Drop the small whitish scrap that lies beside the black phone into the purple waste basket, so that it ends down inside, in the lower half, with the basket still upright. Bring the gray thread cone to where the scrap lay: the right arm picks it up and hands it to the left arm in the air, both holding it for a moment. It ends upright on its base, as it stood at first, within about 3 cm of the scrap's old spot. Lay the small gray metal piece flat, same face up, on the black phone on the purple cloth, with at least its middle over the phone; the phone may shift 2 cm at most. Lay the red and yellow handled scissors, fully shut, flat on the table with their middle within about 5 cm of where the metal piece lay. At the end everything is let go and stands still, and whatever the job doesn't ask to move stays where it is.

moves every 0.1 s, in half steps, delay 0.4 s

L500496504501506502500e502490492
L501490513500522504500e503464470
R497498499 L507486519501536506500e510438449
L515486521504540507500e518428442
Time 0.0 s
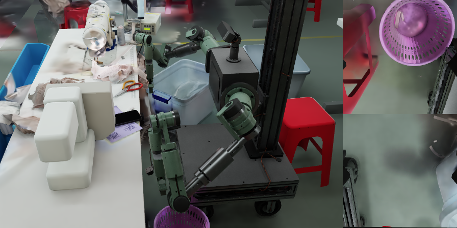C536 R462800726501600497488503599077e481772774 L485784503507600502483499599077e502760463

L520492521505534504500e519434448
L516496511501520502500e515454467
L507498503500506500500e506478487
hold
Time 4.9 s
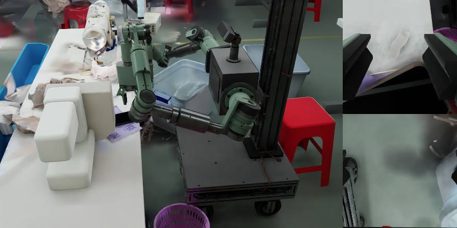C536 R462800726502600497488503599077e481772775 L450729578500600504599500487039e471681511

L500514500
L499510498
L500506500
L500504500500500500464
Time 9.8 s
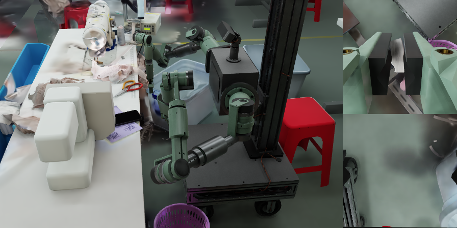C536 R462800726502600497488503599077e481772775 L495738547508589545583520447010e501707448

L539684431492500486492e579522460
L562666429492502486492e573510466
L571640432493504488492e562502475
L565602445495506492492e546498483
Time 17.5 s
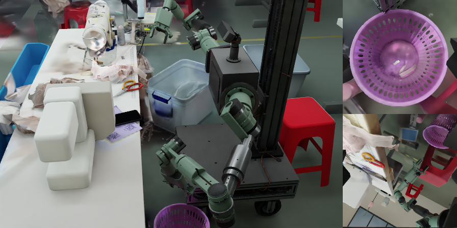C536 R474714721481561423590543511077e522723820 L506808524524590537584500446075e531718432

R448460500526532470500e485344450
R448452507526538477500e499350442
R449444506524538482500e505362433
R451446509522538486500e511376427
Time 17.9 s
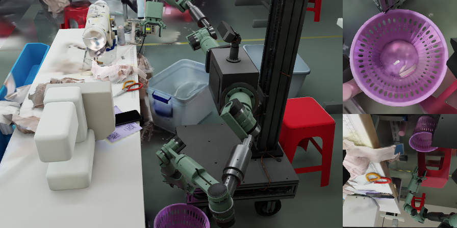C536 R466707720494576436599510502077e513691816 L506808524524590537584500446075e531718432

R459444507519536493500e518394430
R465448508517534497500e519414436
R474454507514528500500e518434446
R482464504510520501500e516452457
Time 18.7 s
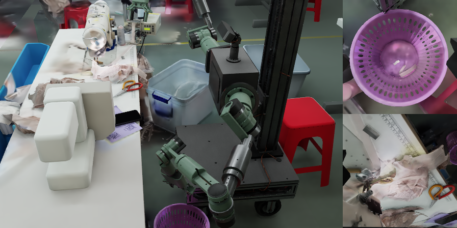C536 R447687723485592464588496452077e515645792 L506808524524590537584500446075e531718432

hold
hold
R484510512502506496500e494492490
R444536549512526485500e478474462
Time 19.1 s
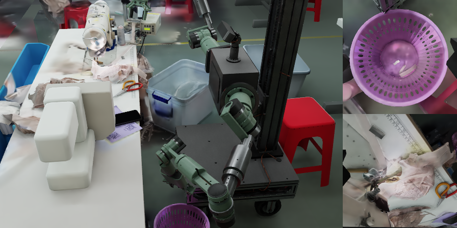C536 R447685723483593466586497449077e516641788 L506808524524590537584500446075e531718432

R408560595522546479500e459458431
R399566625532556480500e448456417
R417548620534550486500e447464415
R450528583524532492500e461480442
R481510531510510496500e482494476
R497502507
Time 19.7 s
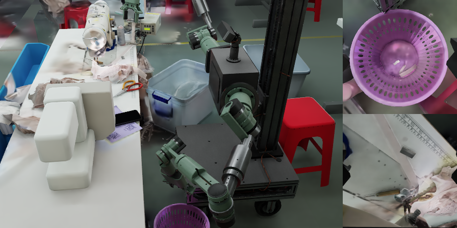C536 R433693738487597481571496429077e512636780 L506808524524590537584500446075e531718432

R500500500
hold
hold
R496506509497512499500
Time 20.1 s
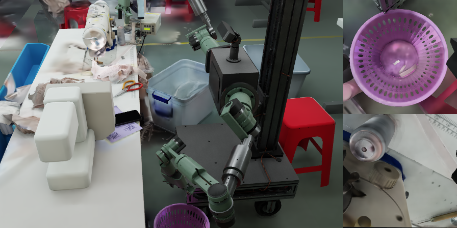C536 R424698752490599497556503417077e505632770 L506808524524590537584500446075e531718432

R490512518497522499500
R491512515499516498500
R492512514497514499495
R490512518497520499495
R492510514497516499500
R492514510497512499492
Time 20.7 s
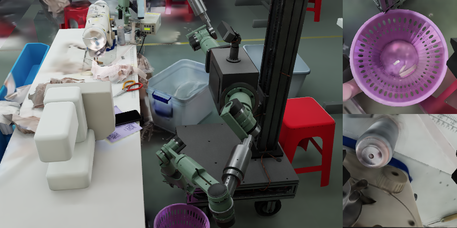C536 R423700754490600497548502412077e504632770 L506808524524590537584500446075e531718432

R490520511500514500493
R490524511500516500495
R493526507500510500494
R496526505502504499495
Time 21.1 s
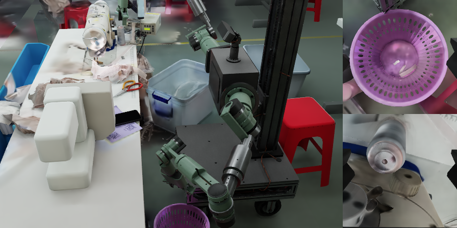C536 R421702757490599496537500407071e503633771 L506808524524590537584500446075e531718432

R497526502
R496528500500502500500
R497518499
R498516501
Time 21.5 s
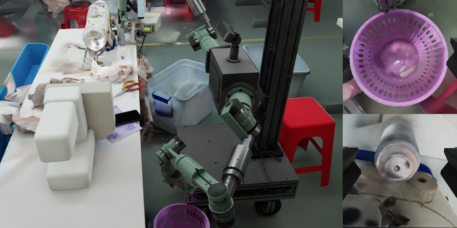C536 R419707759490599497529500404062e503632770 L506808524524590537584500446075e531718432

R497522499
R498516501500502500460
R500504500500502500460
R500500500500500500460
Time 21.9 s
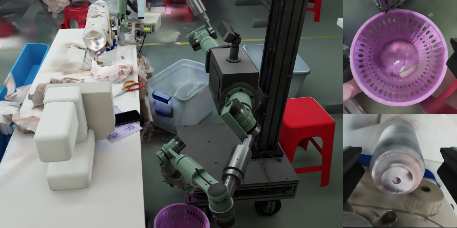C536 R419712759490599497528500404059e503632769 L506808524524590537584500446075e531718432

R500500500500500500461
R500500500500500500461
R500500500500500500461
R500492500
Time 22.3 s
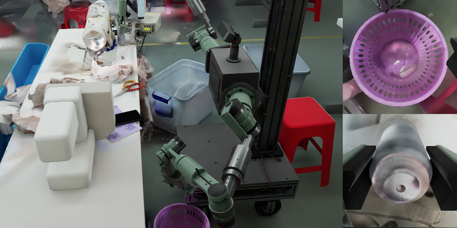C536 R418715759490599497527500404040e503632768 L506808524524590537584500446075e531718432

R502484499
R503478498
R506474499
R506472499
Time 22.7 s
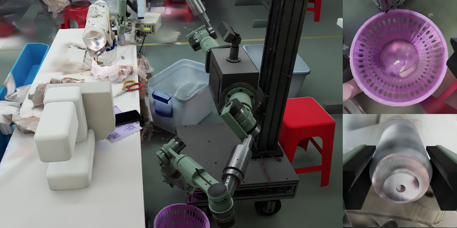C536 R418714759490599497527500404040e503632768 L506808524524590537584500446075e531718432

R505472497
R503484498e501502506
R506486494500498500490e502504511
R509480487500496500490
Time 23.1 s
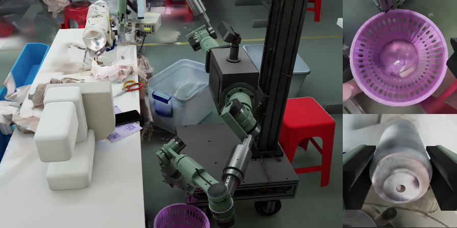C536 R419710759490600497527500404040e503631767 L506808524524590537584500446075e531718432

R509476487500494500490
R509476487
R509476487500496500490e503504508
R508476486500494500490e502504511
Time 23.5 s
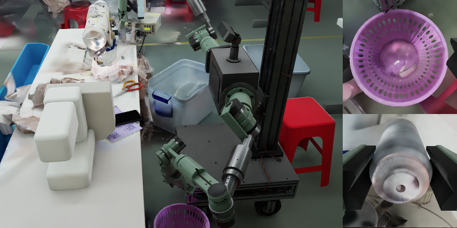C536 R420706758491600497528500404040e504631768 L506808524524590537584500446075e531718432

R505486492
hold
hold
hold
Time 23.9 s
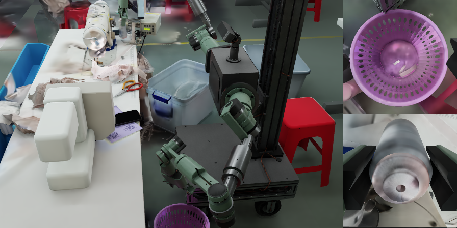C536 R422700755491600497532500405040e504631767 L506808524524590537584500446075e531718432

R506500480497490499490e501502502
R521496432493466497490e499504503
R542488389492442495490e496506505
R556482375492430498490e495506503
R560480392493434500490e498506504
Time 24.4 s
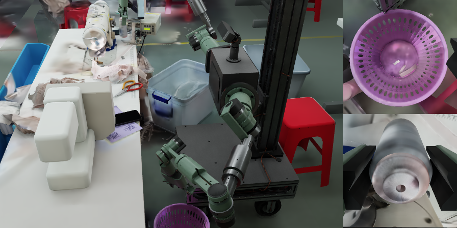C536 R423699754491600497534500406040e504631768 L506808524524590537584500446075e531718432

R543484433497458499490e496504500
R516492473498484501490e496502498
R502498496
hold
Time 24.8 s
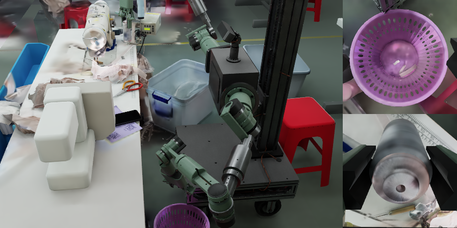C536 R432697731497599488570494429040e504632768 L506808524524590537584500446075e531718432

hold
hold
R500500488500496500490e494500494
R501500460497482499490e483502487
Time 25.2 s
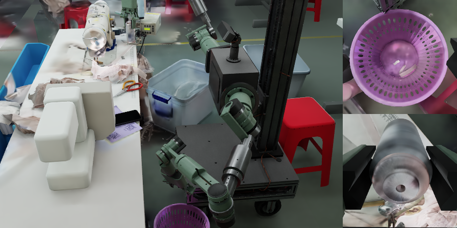C536 R436695725498599487579493439040e503632768 L506808524524590537584500446075e531718432

R506500423496464500490e469504477
R513500393494450501490e461506468
R524498372489440502490e452510461
R534498358487432501490e446516458
R545496354482428502490e443518453
R554494360481430500490e444522452
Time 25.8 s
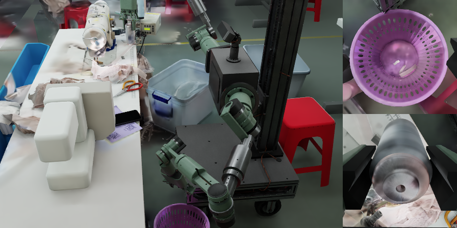C536 R437695714500599484590493456040e499633765 L506808524524590537584500446075e531718432

R560488370479432501490e447524453
R559490390479438501490e455524458
R554486412481450500490e463520464
R542488436486464500490e471518473
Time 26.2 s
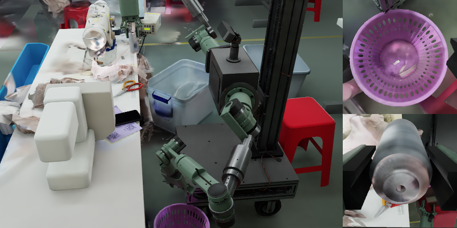C536 R445693683510596475599492508040e488636756 L506808524524590537584500446075e531718432

R526492462491478501490e483510485
R509498487496492500490e495504496
hold
hold
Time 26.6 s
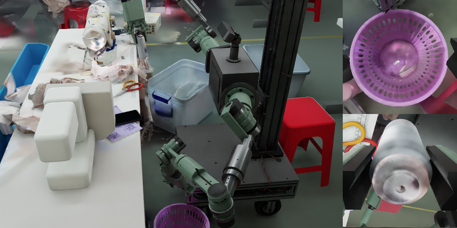C536 R457690661521592467587498550040e479641748 L506808524524590537584500446075e531718432

hold
hold
L492492510e492502503
L475472535504494502500e475504509
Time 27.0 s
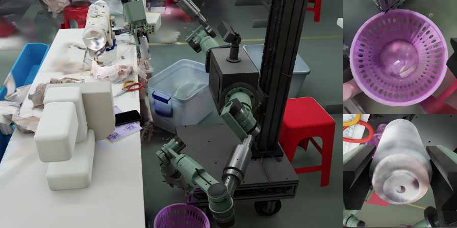C536 R459690658523591466583500556040e477642746 L506808524524590537584500446075e530718432

L454446569508488505500e458502517
L442420595512484504500e436498526
L440398611514484503500e423488536
L448380617512484504500e414474544
L463370618511488503500e413460550
L481372606510490501500e422448553
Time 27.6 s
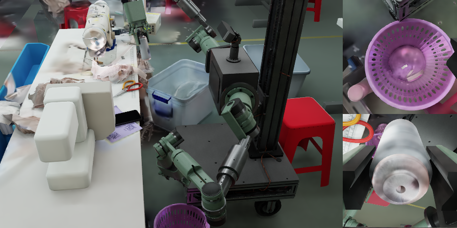C536 R459690658523591466583500556040e477642746 L500800534520589542588502453075e524718435

L494378593507490503500e435438550
L507398576504494502500e447440547
L512426554503496501500e464450537
L507456531e480468522
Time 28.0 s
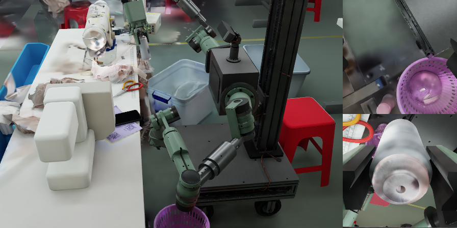C536 R459690658523591466583500556040e477642746 L491775559514585552593506465075e507712444

L502482511e494488509
L501496502
hold
hold
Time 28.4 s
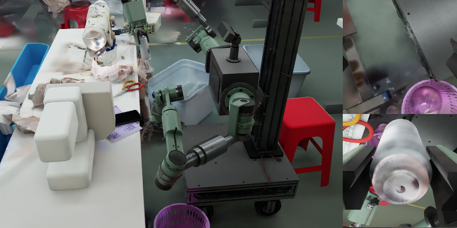C536 R459690658523591466583500556040e477642746 L492756573511583555595507470075e497701452

hold
L497496507500498500500e496496505
L490486525501494497500e486484516
L482470547502490496500e473466533
L475454570503484493500e467448549
L470444587502480492500e462428568
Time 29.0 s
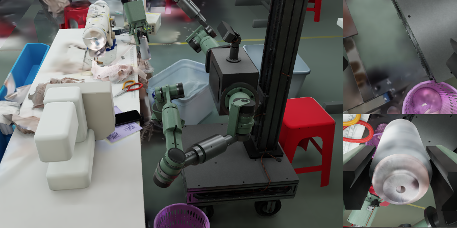C536 R459690658523591466583500556040e477642746 L492754574511583555595507470075e496699454

L468434600503476493500e468410581
L467426613503472493500e477394592
L465422618501468494500e490380605
L465418621502464499500e511372611
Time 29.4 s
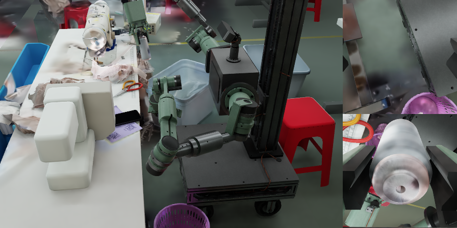C536 R459690658523591466583500556040e477642746 L488747585509582557598502480075e491690463

L464414619504464502500e533366616
L463412615505462504500e554372613
L463410608507460507500e570382612
L465410599511464510500e582394605
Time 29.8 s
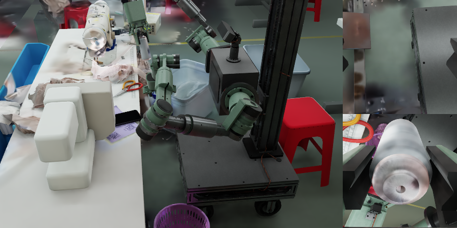C536 R459690658523591466583500556040e477642746 L480732610500580559600496505075e487668483

L470412587511468510500e589412593
L475418572512472511500e586430581
L479426558512476511500e577448563
L486440542508484509500e560464547
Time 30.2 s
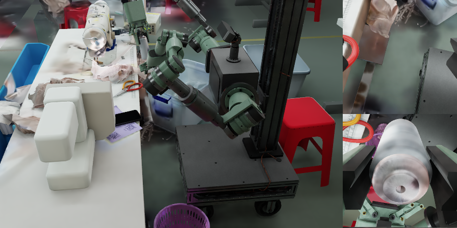C536 R459690658523591466583500556040e477642746 L472713634480577561594497535075e498642506

L493466523504492507500e535482525
L498488508e514492508
hold
hold
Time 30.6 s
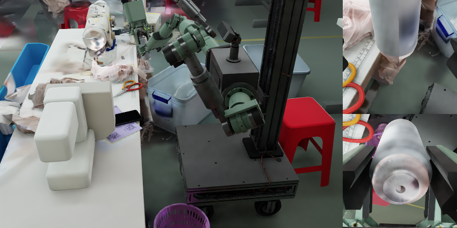C536 R459690658523591466583500556040e477642746 L466696648463570561585499553075e514628521

hold
hold
L494508506
L489516512
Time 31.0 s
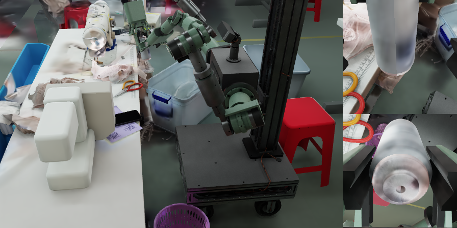C536 R459690658523591466583500556040e477642746 L465693650460568561583500555075e518626525

L485518514
Re483516499 L487514510
Re479520501 L489516512500500500494
L489518516500500500494
L492518514500500500495
L493516511500500500491
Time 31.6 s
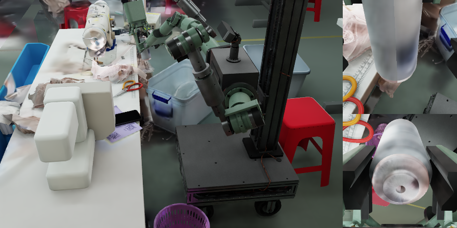C536 R460690657523591466583500556040e477642746 L463696653459568561583500555075e517627527

L492512510500500500492
Re486514500 L494508506500500500460
Re487512499 L498502501500500500460
L500500500500500500460
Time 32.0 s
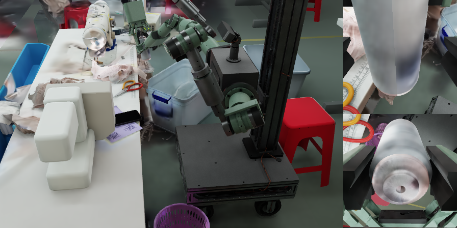C536 R459690658523591466583500556040e475644746 L461699656459568561583500555067e516628530

L500500500500500500460
L500500500500500500460
L500500500500500500460
hold
